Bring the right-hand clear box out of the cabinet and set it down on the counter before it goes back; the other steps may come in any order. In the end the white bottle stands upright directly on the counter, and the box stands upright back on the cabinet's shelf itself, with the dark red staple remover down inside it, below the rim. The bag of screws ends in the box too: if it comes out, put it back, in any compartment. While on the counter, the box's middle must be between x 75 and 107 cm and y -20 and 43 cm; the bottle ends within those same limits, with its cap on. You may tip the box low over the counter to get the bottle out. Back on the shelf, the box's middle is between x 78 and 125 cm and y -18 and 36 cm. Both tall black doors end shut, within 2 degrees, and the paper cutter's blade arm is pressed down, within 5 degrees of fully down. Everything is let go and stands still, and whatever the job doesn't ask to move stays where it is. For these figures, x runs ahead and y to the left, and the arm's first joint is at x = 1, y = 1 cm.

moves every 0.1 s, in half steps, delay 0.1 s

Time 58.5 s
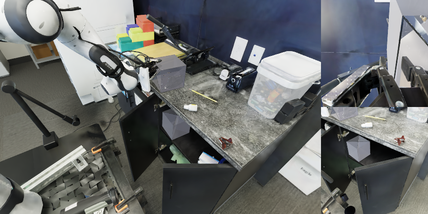C542 R500612472577495564505600503030e413526361

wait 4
R468498487
R437498472
R410498460
R394494448
R412492426508510510500
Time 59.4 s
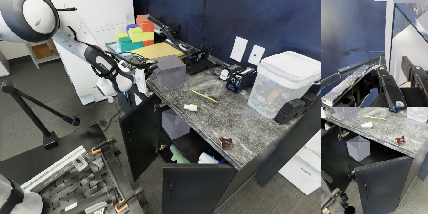C542 R491614471577494564505600503030e410524361

R436488406519520522500
R483492381541538540507
R516494361560554552507
R546502359571560561511
R563508365578562568506
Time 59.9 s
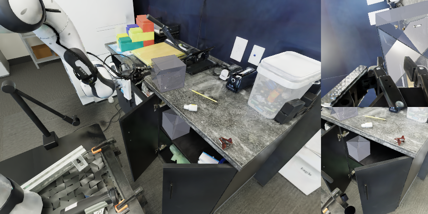C542 R488616452591501541486594530038e407518357

R583514382581560574511
R596520395584556581507
R603524411587558583512
R608524421587564583507
R607528430584572576513
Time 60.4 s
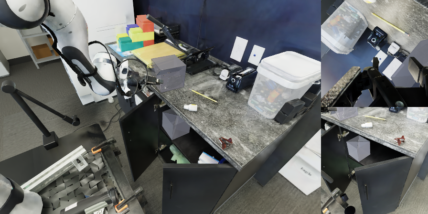C542 R506622431593535509473553580056e417513350

R603530437583578571507
R600536442577588562512
R599540447573596557506
R570534475551566539506
R541528502531536522500
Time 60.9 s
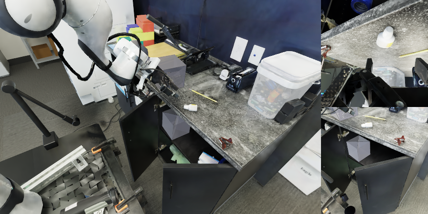C542 R525626415570570485516506599070e430512342

R515522517515512510500
R499516521508504505500
R498508518506500501500
R503502514
R507500507
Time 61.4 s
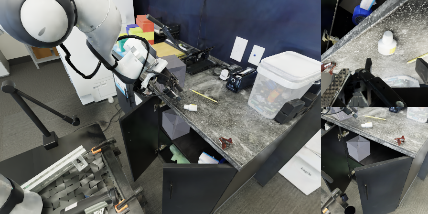C542 R526629417567573485521501598070e434515341

R508500503
R507502500
R504502500
hold
hold
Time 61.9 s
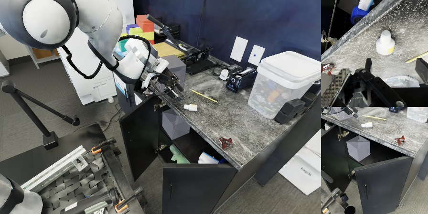C542 R527629417566574486521500598070e434516341

hold
hold
hold
hold
hold
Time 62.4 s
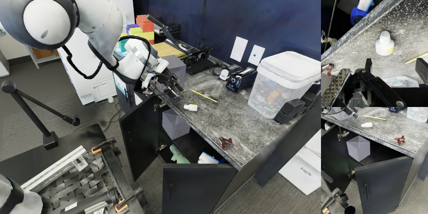C542 R527629418566574486521500598070e434516341

hold
hold
R517522492500496500500
R536544485500490500500
R550564480500488500500
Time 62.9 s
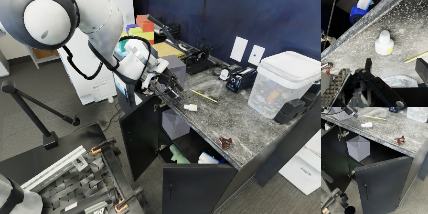C542 R528630418567573487518500598070e436517341

R561574477500488500500
R557568484502492501500
R551558494
R546546503
R543540506
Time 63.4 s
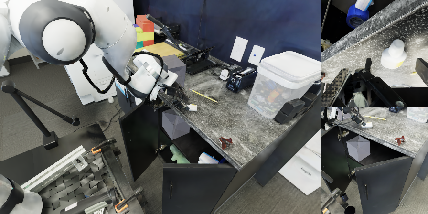C542 R538643413567574491514500599070e441524341

R531526507
R521514508
R512504507
R508498505
R507496504498496499460
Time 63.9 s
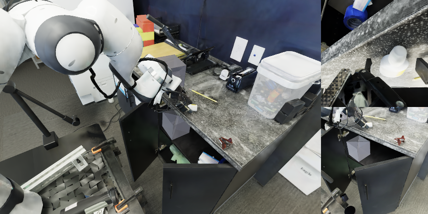C542 R541646413567574491514499599070e444529342

R505498503498496499460
R504500500498498499460
R503500499498498499460
R500500500498498499460
R499500502498500499460
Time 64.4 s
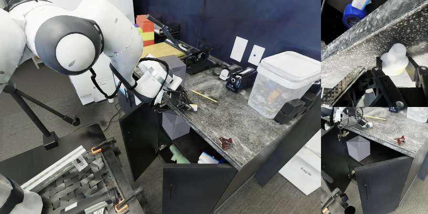C542 R542646414567573492513500599041e444529342

R499500502498500499460
R499500502500500500460
hold
hold
hold
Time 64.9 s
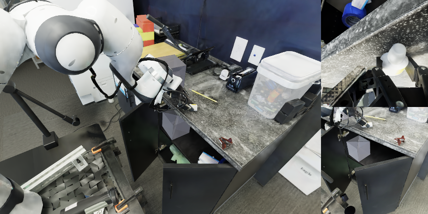C542 R542646414568573492512500599041e443529342

hold
R500476500497500501490
R500450500497498501490
R504438500482482503490
R507432497469468504490
R510444495446446507490
R514460492428428509490
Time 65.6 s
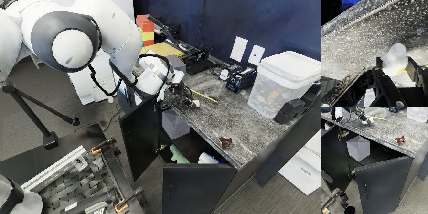C542 R544639416570571493495514599041e443527342

R519474493414416510490
R525484494407408510490
R530486497402404509490
R533490500400402508490
R537494502399400507490
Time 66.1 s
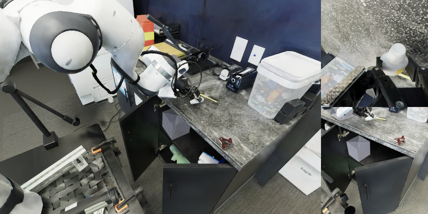C542 R548635416570571493444561555041e445527340

R540496504397400506490
R541496507395400505490
R542494508396400504490
R542492508394402504490
R543490506394402504490
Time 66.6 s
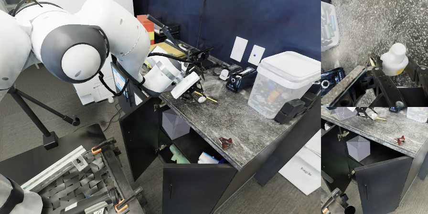C542 R554635417572569494434566465041e448531339

R542490505396406504490
R534492502423432502490
R534492502423432502490
R534494502419430501490
R536496503415426501490
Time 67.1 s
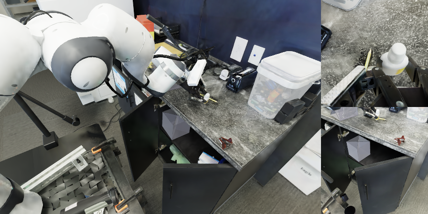C542 R560634419574567495469527409041e450536339

R529506502438448501490
R522516499461470502490
R515526498481486500490
R512530496491496499490
R509530496
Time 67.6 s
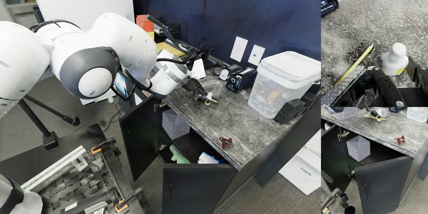C542 R563638419575566495493500400041e451541340

R509530496
R508516498
R508506498
R507496500
R506498499
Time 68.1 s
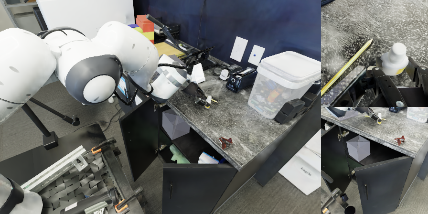C542 R563642419575566495494499400041e452544340

R504496498502504501524
R504496498502504501525
R504496498502504501525
R503498495500504500518
R503500495500502500508
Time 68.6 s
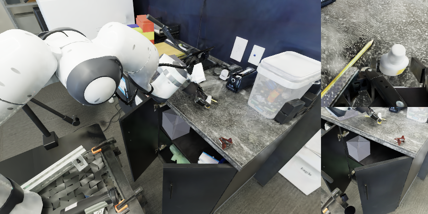C542 R563642419575566494492500400065e452545340

hold
hold
hold
hold
hold
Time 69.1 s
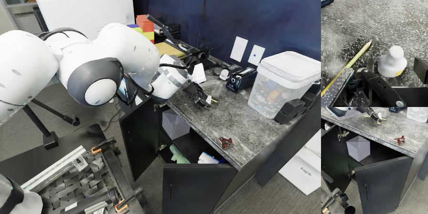C542 R564642419575566494492500400065e452544340

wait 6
R477478502
R457456504
R437436503
R421420498
R418420480498508499500
R420426462496514500500
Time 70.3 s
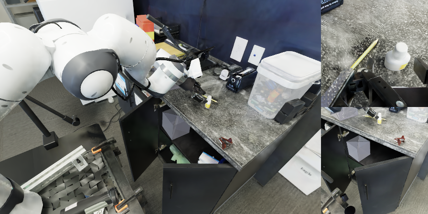C542 R557634423575565495493501400065e450538340

R440454422492534497500
R459480389490552496500
R474504364490568494500
R485518354490576489500
R494522355491578485500
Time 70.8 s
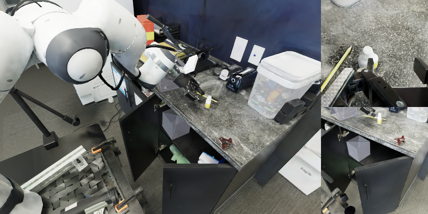C542 R552629405573560467462496408065e446533341

R502526362489578479500
R508530370490578475495
R513534378488578471495
R508528423492554479500
R507522467497532486500
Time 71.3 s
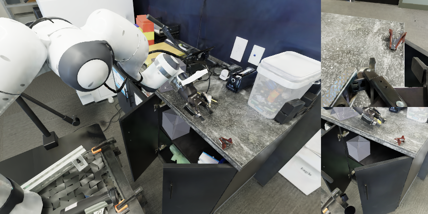C542 R554633378557545431424497435060e447541345

R500512496501516494500
R496500507502510497500
R495496508503506499500
R494496506503506499500
R494500501
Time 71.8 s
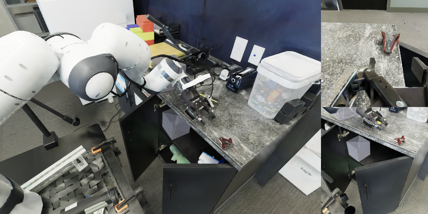C542 R554634378554543428420500440060e447549347

R497502498
R499504497
R500504496
hold
hold
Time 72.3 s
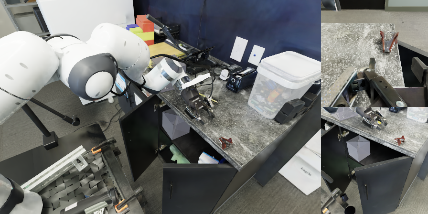C542 R554635378553543427419500441060e447549348

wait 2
R515514479
R530528455
R545542436502502501500
R555554428
R555552435
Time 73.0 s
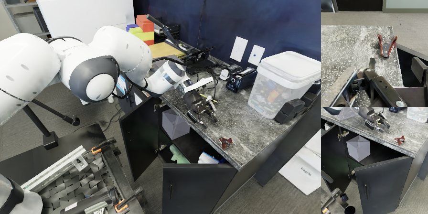C542 R557638370551542425418499443060e449551346

R550546446
R547538459
R543532468503494499500
R534520483501494498500
R527514495501492498500
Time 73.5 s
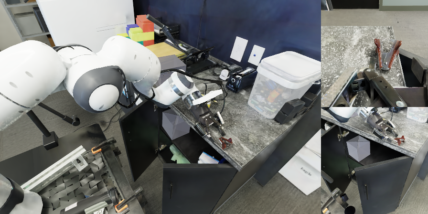C542 R563645360549544424416498445060e452554343

R523508505501492498500
R521506508501490498500
R519504507501492498460
R519504507501492498460
R514506504501494498460
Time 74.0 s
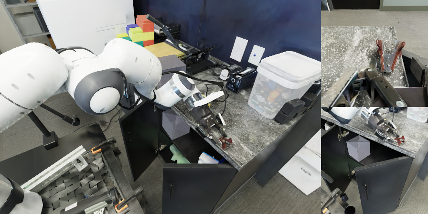C542 R565645360551543425417499444047e453555342

R511506502503496499460
R506504499502498501463
R500502500502500501473
R497502501502500501478
R496502502502500501479
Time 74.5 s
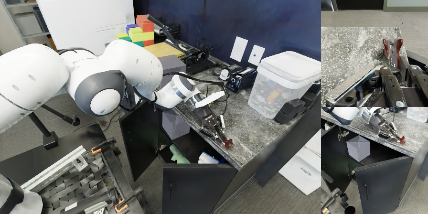C542 R567645360552543427419500442021e453555341

R494502501502500501479
R494502501
R494502501
R494502501
R496502500
R487470494
R480436490
R468410491500498500490
R458390492498494499490
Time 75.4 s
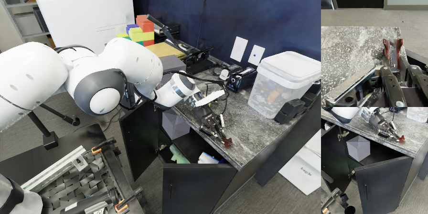C542 R566642361552545427419500442021e453550341

R434398515500484500490
R414412536500474500490
R390438563500460500490
R374454581498452499490
R364464589497448498490
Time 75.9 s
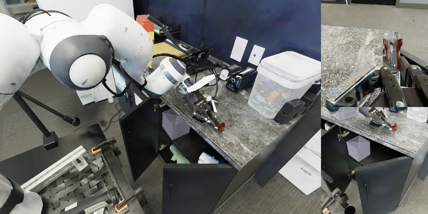C542 R554631375563548440431500428021e447532340

R361466590496446495490
R367466589495446492490
R373464586495446492490
R382466587496448491490
R388468588496450491490
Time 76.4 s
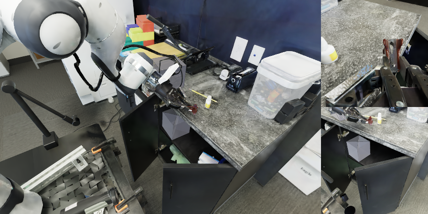C542 R528629399581547467462500407021e436518342

R400476588496452491490
R408484591498456492490
R418496593500460493490
R426504595500462496490
R432508597500462496490
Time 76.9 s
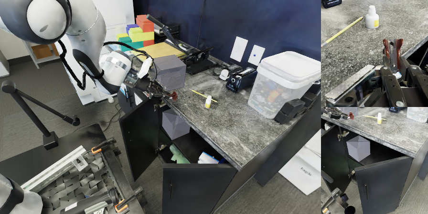C542 R507630421588546493492500400021e428515345

R436514602500464496490
R437522604501464494490
R438528610501466494490
R440530618503466492490
R443530625503466492490
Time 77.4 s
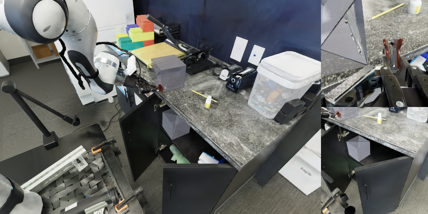C542 R490634441587547516519500402021e424517350

R444530628502464489490
R445532629502464489490
R470522592503476492490
R497514557503488492490
R517504529501496494490
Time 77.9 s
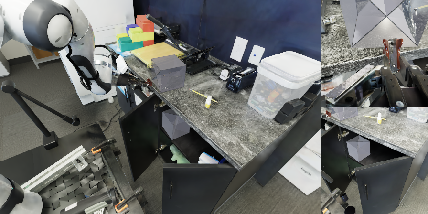C542 R476640460583545534538500408021e421524356

R527496517501500494490
R526494511
R525494509
R522498507
R513500506
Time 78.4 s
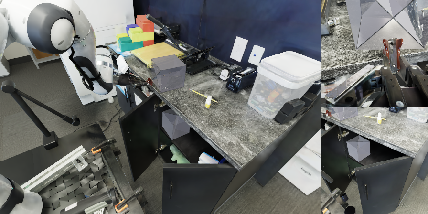C542 R479640461583543534538501407021e421526357

R504502505
R498500503
R496498502
hold
hold
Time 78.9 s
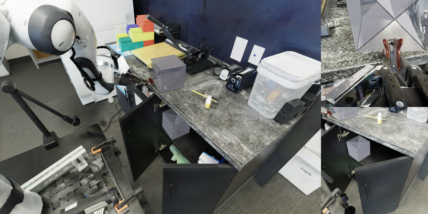C542 R479640462584542535538500408021e421527358

R502498497
R502498497
R500498496
R500498496
R500498496
R500498496
R521508501
R542520505
R554524512500502500490
R558528520
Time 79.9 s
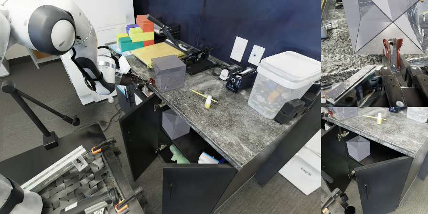C542 R484640462584541534537499407021e422528358

R557526526
R553522528
R550518529
R549516531
R546518529
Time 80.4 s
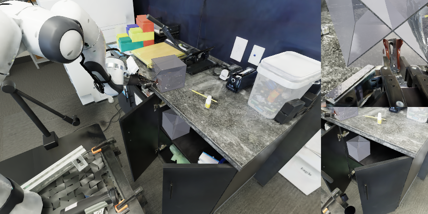C542 R493642465585542533537499407021e425533359

R542518527
R529518521
R518516516
R509514513
R504512509
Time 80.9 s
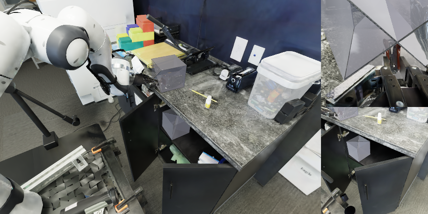C542 R498643467585542533537499407021e427537360

R502510508501498503514
R503508507501500503511
R502506504499500502511
R502504501
hold
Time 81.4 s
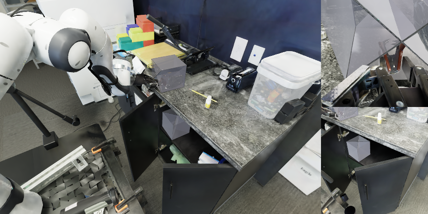C542 R499644468584542534537499407032e427539360

hold
hold
hold
hold
hold
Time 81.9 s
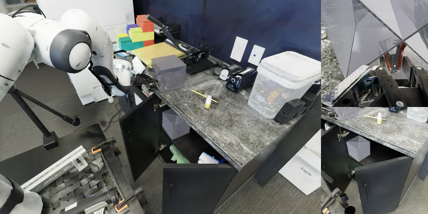C542 R498644469584543534537499407032e427539360

hold
R484498492
R469494485
R453488477500500500506
R440478467501502498506
R429456458499502494505
R422438451498502492500
R434420451479496477500
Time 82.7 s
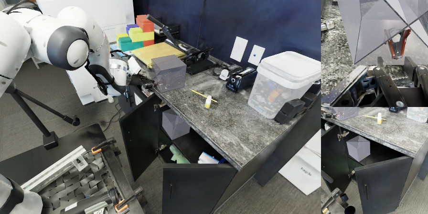C542 R489644468583544535540499408038e425535360

R451410450461490461500
R475404454433484444500
R493406458417482434500
R506406464404484428495
R510408469397486426495
